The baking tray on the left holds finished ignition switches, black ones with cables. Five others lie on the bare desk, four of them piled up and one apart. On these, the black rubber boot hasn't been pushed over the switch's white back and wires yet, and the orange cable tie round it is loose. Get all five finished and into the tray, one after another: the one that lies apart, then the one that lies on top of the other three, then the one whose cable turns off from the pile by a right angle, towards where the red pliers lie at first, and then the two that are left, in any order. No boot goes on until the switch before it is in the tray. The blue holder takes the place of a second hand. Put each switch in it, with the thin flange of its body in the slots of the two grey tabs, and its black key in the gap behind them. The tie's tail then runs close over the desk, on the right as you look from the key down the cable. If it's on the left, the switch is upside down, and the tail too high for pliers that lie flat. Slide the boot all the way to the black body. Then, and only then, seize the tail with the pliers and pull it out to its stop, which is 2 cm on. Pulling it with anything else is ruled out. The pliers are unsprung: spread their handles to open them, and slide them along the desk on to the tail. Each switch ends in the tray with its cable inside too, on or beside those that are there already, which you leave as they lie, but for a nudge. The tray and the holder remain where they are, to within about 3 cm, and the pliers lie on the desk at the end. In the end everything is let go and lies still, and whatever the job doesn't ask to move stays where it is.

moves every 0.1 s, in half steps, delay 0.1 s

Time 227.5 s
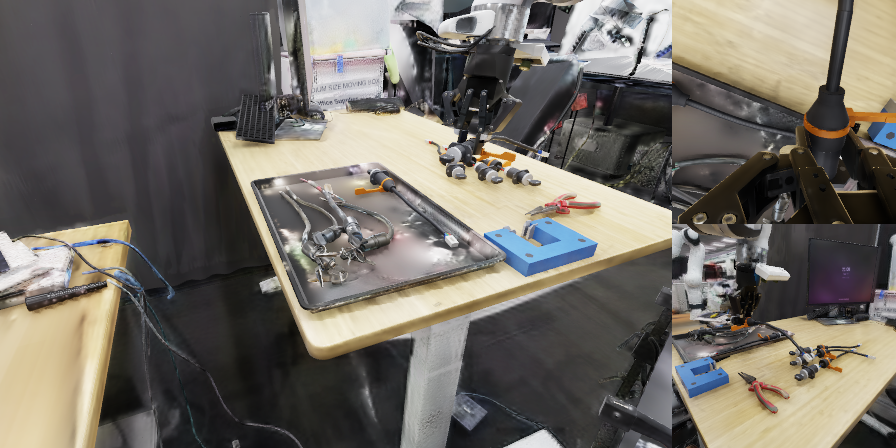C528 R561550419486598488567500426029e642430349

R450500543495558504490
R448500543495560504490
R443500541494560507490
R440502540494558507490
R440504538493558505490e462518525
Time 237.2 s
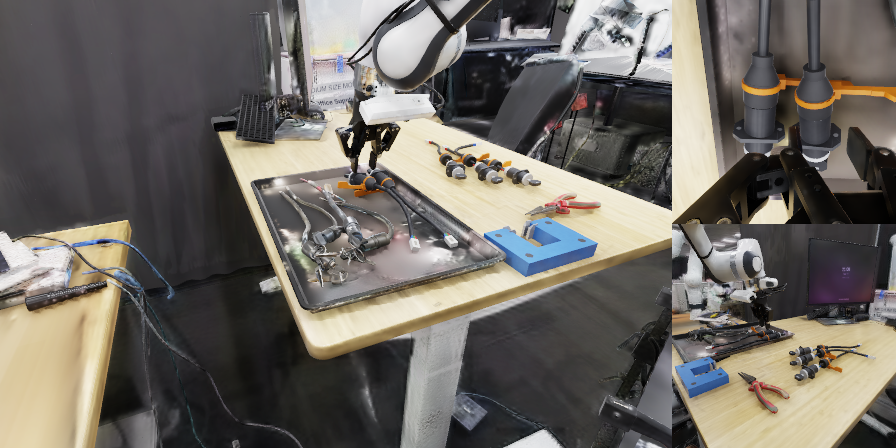C528 R517566448491597521408499462040e602452362

R582430496487504499500
R598464503485502499500
R602494504485500499500
R575510495487498499500
R571512494487498499500
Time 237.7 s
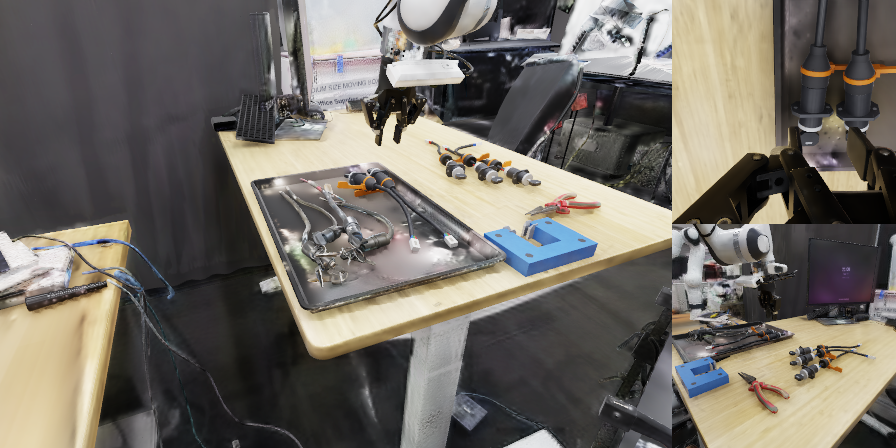C528 R531555453492598518406498467040e610445360

R569508495485498501500
R577502500485500501500
R563498497488498502500
R566498498488498502500
R570500497488498502500
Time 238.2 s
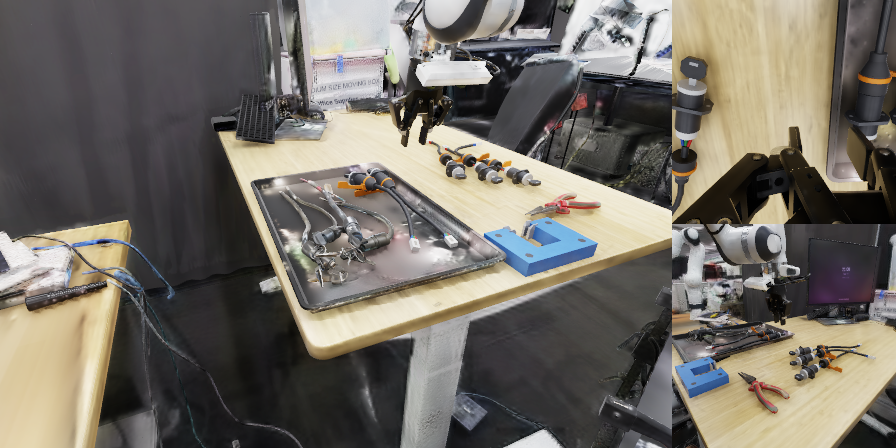C528 R545557457492599514405497470040e616443361

R580500502485498501500
R561500498488498502500
R562498500488498502500
R564500499486498503500
R575500501486498503500
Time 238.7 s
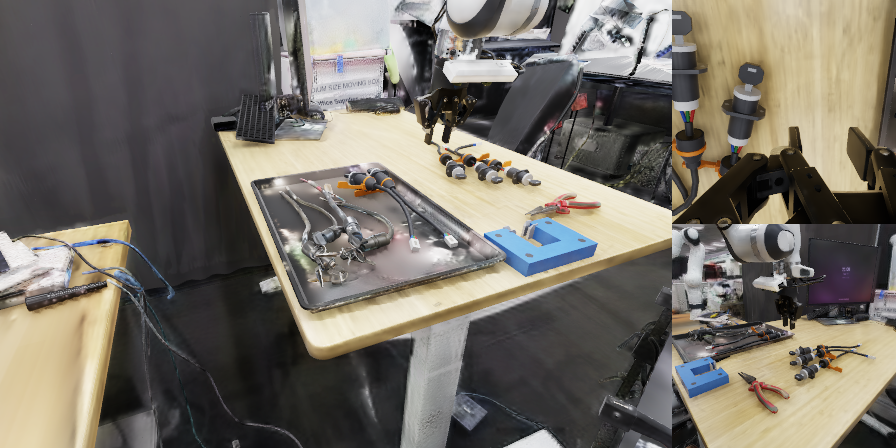C528 R559558461492599510404495473040e622443362

R558498499489498504500
R561498502489498504500
R563500502487498505500
R572500504485498506500
R555498503487498505500e514500503
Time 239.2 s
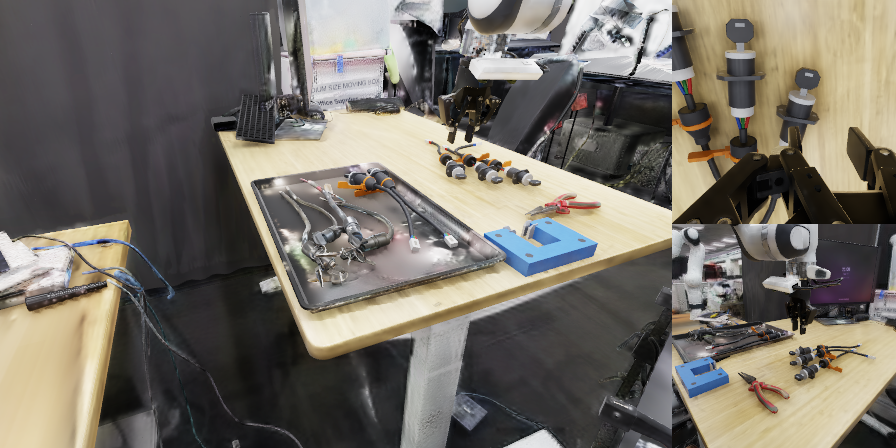C528 R573559464492599506403493476040e627442363

R554502507489498504500e513504506
R549506509489498504500
R547508512489498504500
R544508513490498506500
R526508512491496505500
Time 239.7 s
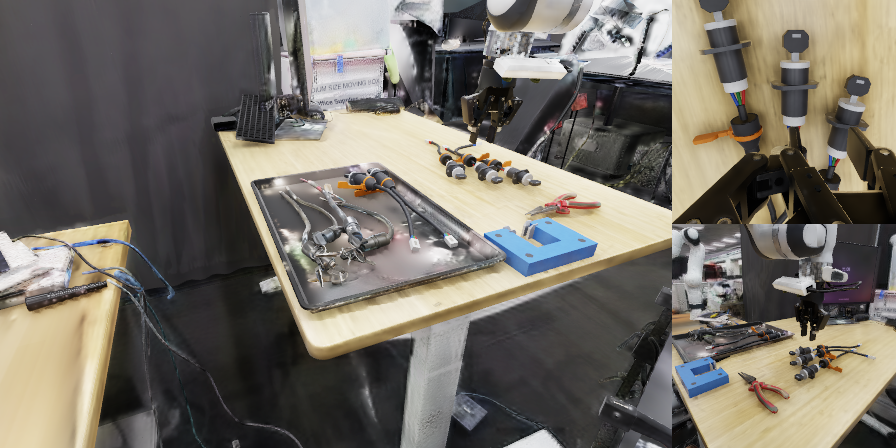C528 R586560466491600502403492479040e630443364

R507518508491496505500
R493526505491496505500
R486532503492496507500
R487532505494496507500
R488530507494496507500
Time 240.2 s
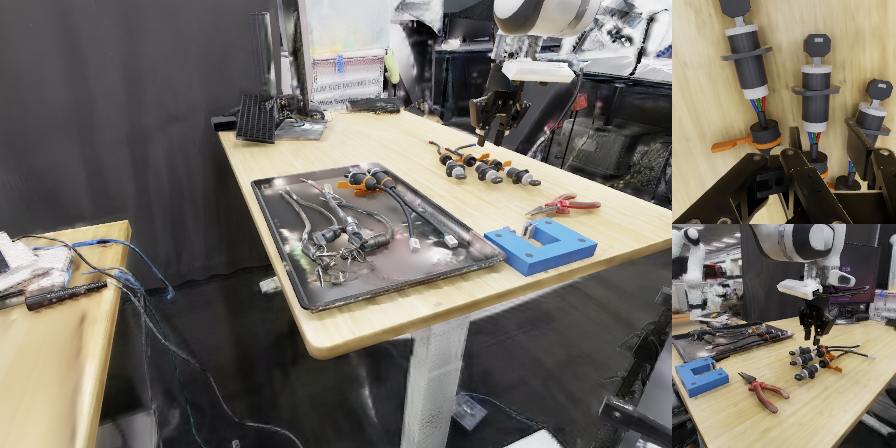C528 R590563466491600500402491480040e632444365

R489526511496496506500
R490526512496496506500
R490524512496496506500
R488520513498496505500
R488514513498496505500
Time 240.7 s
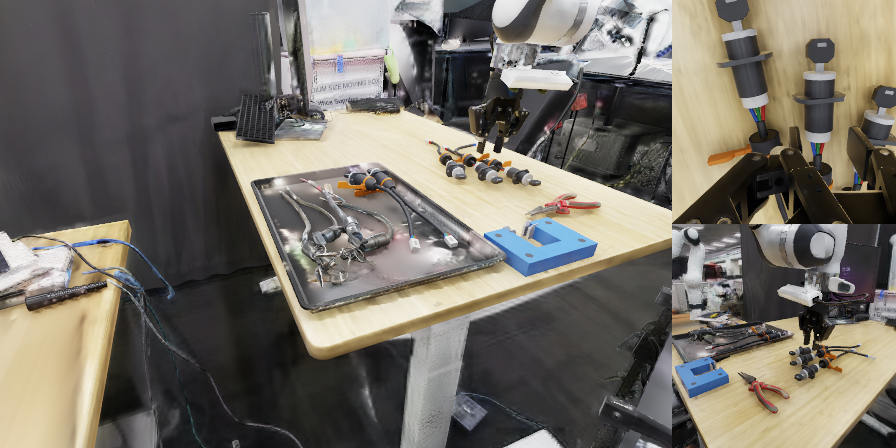C528 R590567466491600498402491481040e632446367

R488510513498496505500
R488508513500496504500
R489506511500496504500
R489508511498496505500
R488508509500496504500
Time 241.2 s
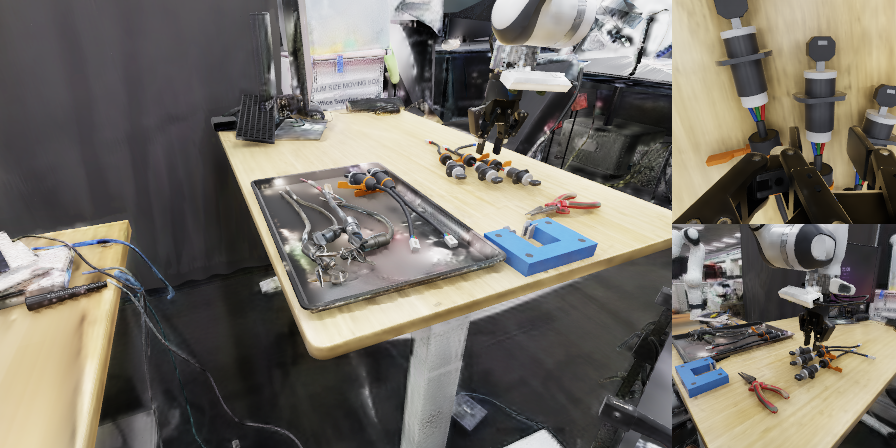C528 R590567467490599498402490480040e632446368

R492506507
R494504502
hold
hold
R501496497
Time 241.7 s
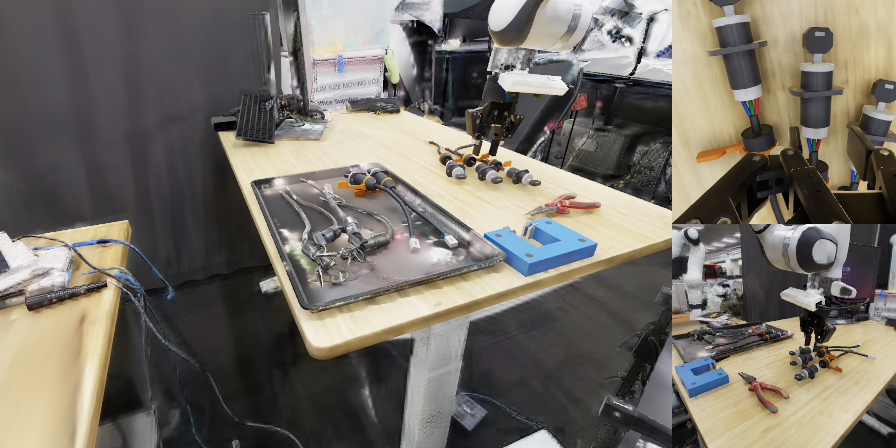C528 R588568468488599498403488479040e631448369

R503498497
R503498497
R503498497
R501498497
R500498496
R500498496
R500498496
R500498496
R500498496
R500498496
R500498496
R500498496
R500498496
R497496493506502487500
R494496490515504473500
R492494486522506462500
R488494485527508460500
R491494488525506469500
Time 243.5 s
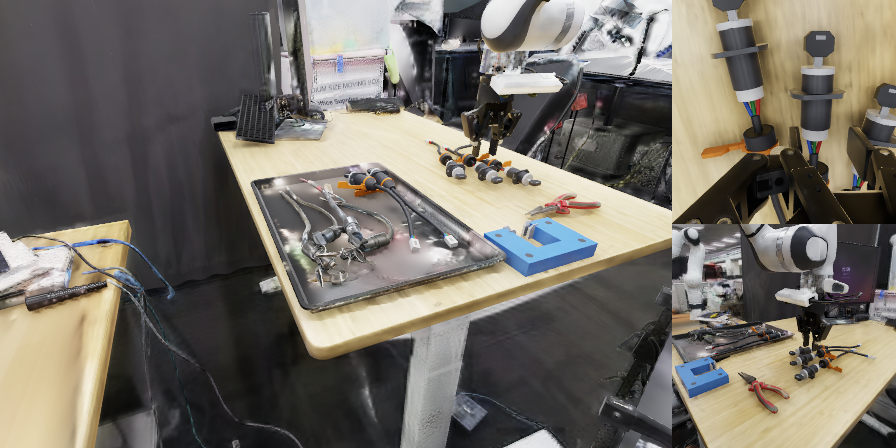C528 R588568467500600502402501479040e626446367

R496496491525506469500
R504496494526508467500
R506498498522506474500
R499500498518504485500
R501500502512502493500
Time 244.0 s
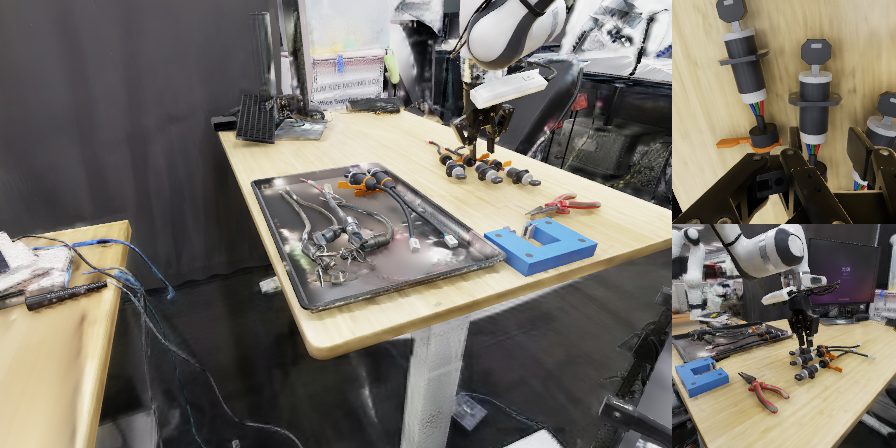C528 R586567464521597513404523483040e617444362

R504502505509502496500
R505502507508502499500
R502502506506502500500
R499504503
hold
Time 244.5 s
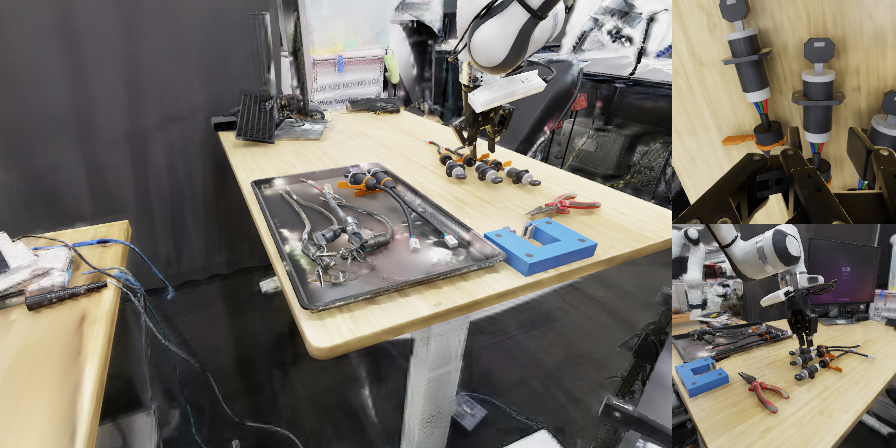C528 R587567464523596516405526485040e616443361

hold
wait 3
R498504501
R501512502498496501500
R501514502
R502518506
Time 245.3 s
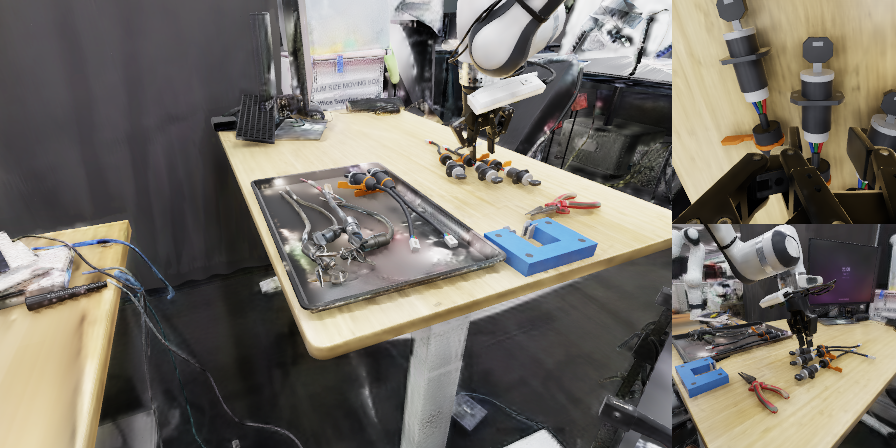C528 R586567464523596517405526485040e616443361

R501522508497494499500
R502522510497494499500
R502526512498494501500
R503530514498494501500
R506532515498494501500
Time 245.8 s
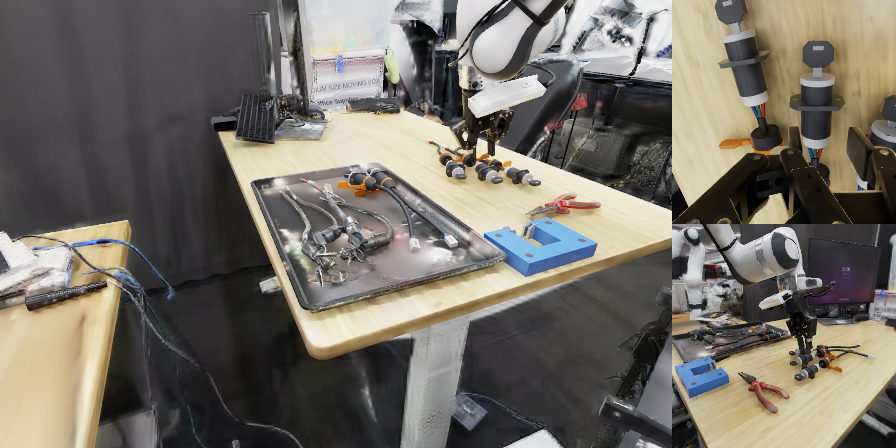C528 R587569464523596517405526484040e616444361

R506534515
R506534517
R506534517
R506534517
R507532519
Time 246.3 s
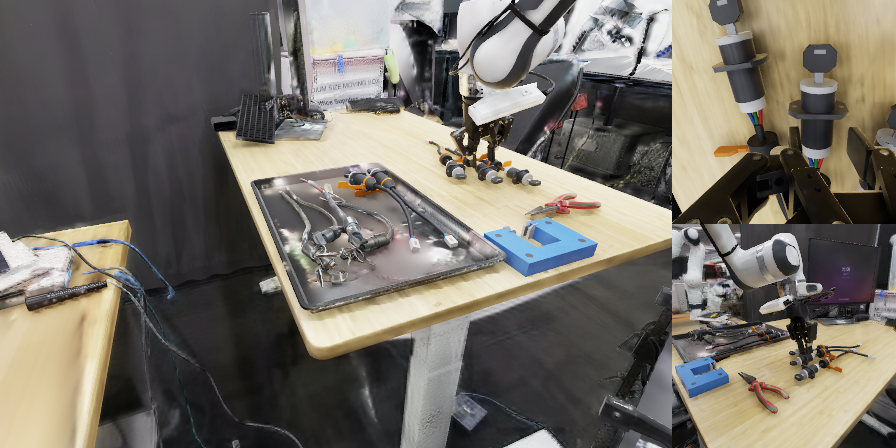C528 R587573464523596517405526483040e616445363

R505532519
R505532519
R506532521
R504528522
R503522520
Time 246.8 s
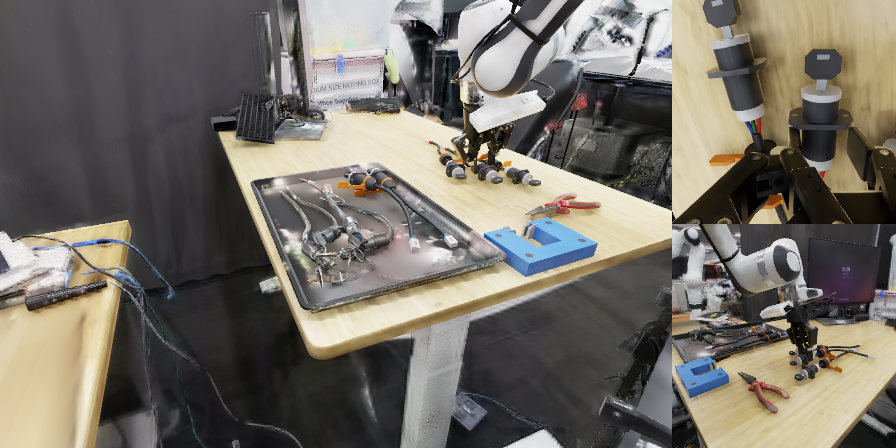C528 R588576464523596517405526483040e615447364

R502516521
R500514522
R500512522
R500512522
R501512519
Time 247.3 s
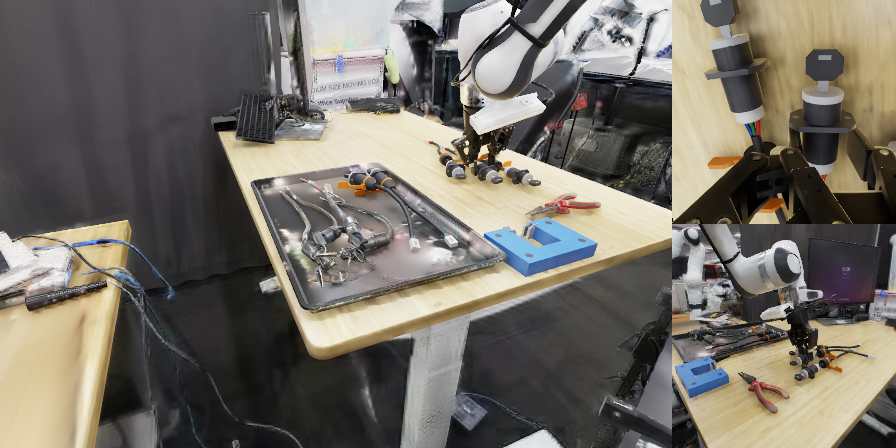C528 R588577465523596517405526483040e615447365

R499510515
R498508507
R496502501
R495500498
R496496495
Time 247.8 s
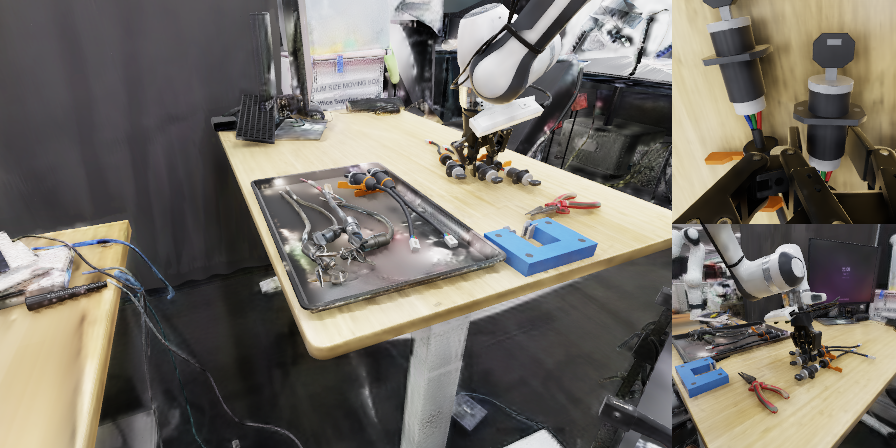C528 R589579467523596518405526481040e615450367

R499496496
R502498495
R502498495
R502498495
R502498495
R502498495
R502498495
R502498495
R502498495
R502498495
R502498495
R502498495
R502498495
R500498496
R500498496498500501460
R500496496498500501460
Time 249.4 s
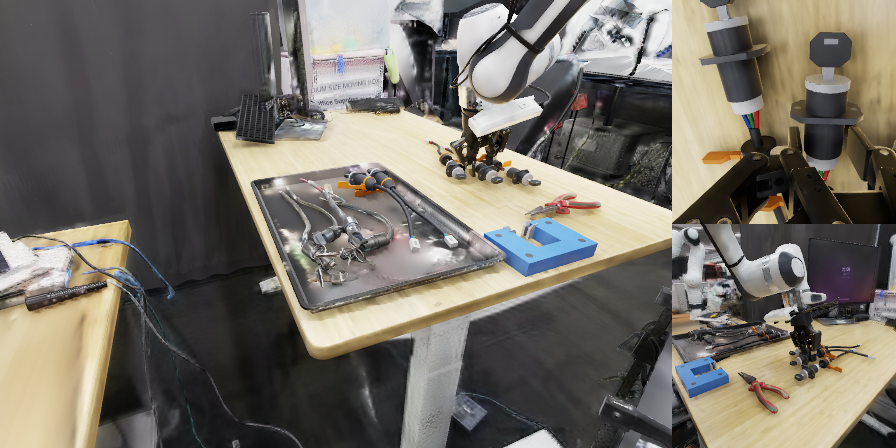C528 R588579467523596517405526481038e616450367

R499496498498500501464
R499498498498500501473
R499498498500500500473
R498498501500500500473
hold
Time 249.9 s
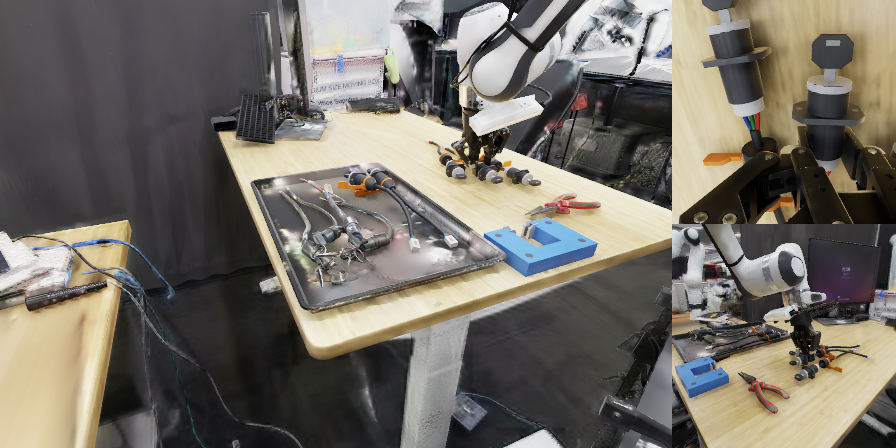C528 R589579467523596517405526481027e616449366

hold
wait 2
R501450502496500500490
R500402500490500497490
R499356503489500498490
R498332505489500498490
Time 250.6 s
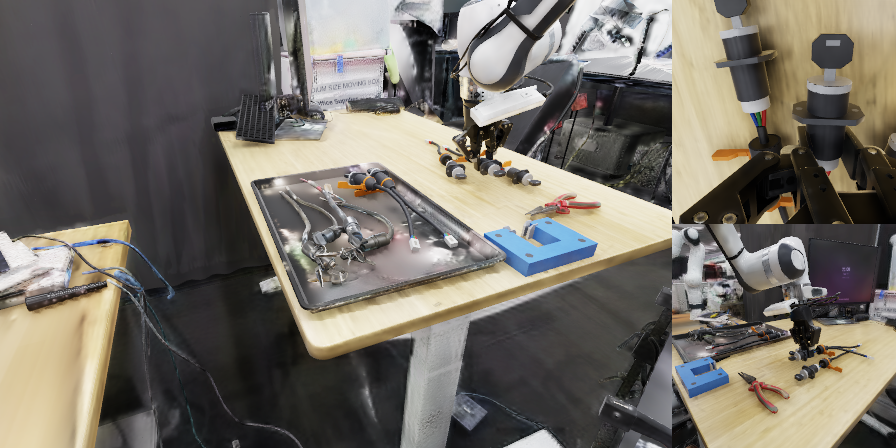C528 R589572465523596513405526480027e617447364

R494366479492498501490
R490412450494496502490
R487454428495494504490
R494486438497496503490
R497498430498496505490
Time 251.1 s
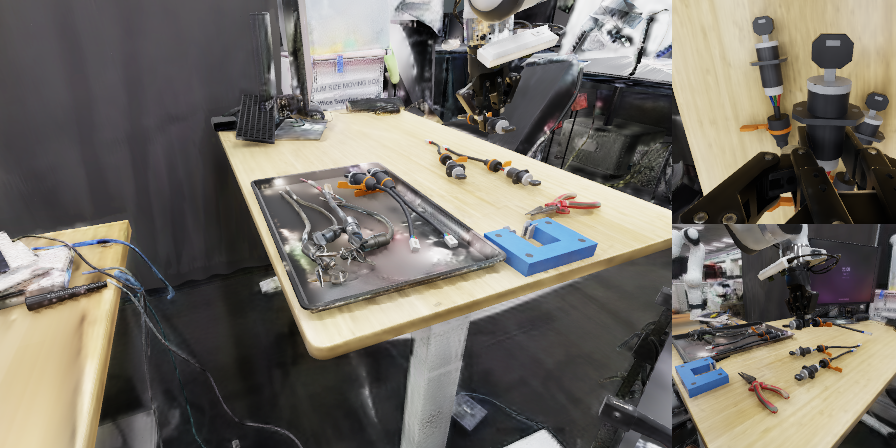C528 R586550459522597508406524477027e620437355

R497502426498496507490
R494502417501494508490
R493500432504496509490
R492496428504496509490
R490496424504496511490
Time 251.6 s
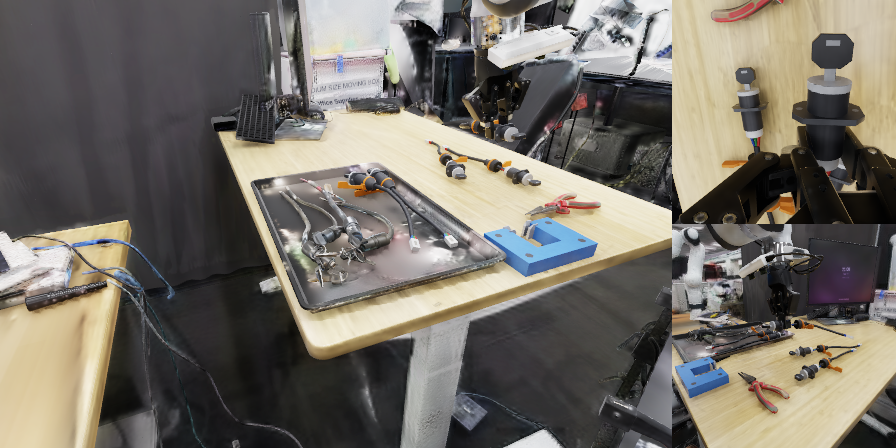C528 R584550444520598505406521473027e622430347

R490496418504494511490
R492496435505496509490
R493494432505496509490
R490494429506496510490
R486494420504494511490
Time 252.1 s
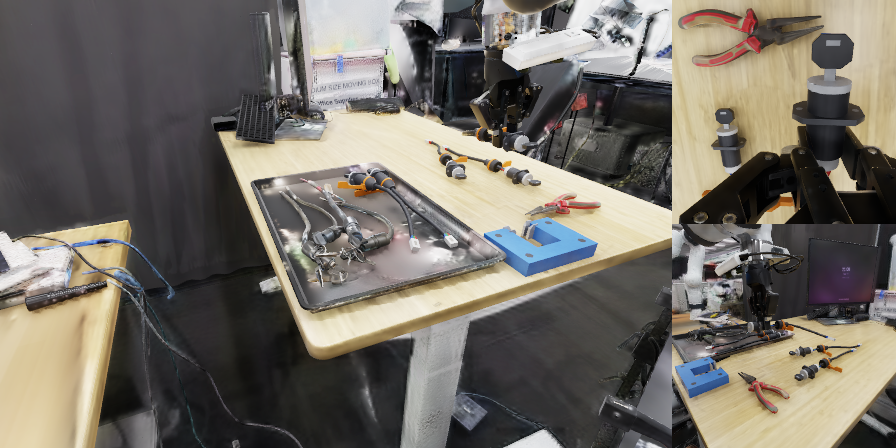C528 R582550429516599504406517470027e624425337

R488494436506494510490
R489492433506496510490
R489492431506496510490
R485492422504494511490
R485492439506496510490
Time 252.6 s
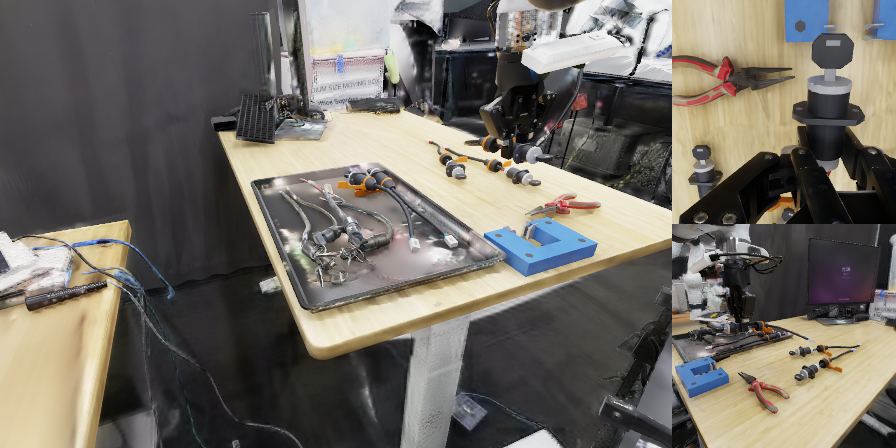C528 R581551413512599503407512466027e626421326

R484506442506496510490
R482522443506496510490
R483526455506496510490
R486540475507498508490
R488544496507498506490
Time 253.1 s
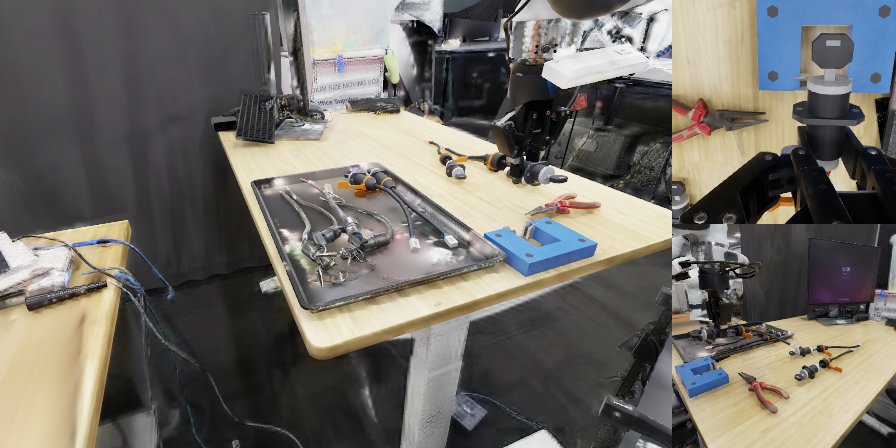C528 R579555399508600502407508463027e627419319

R486546509507500506490
R483534517506500504490
R483534522508502503490
R484532525508502503490
R484532525508502503490
